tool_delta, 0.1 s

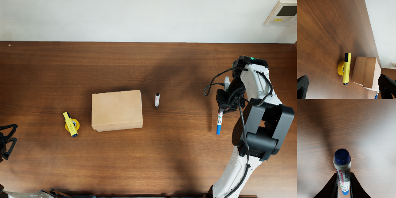R 308 766 307, -9 97 -22, 97 4 -22, 14. L -475 711 196, 36 49 79, 41 -84 34, 85. Camera 835, 1 90 43, 100 -1 0

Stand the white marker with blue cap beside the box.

R488471480506520487486 L500500500500500500501
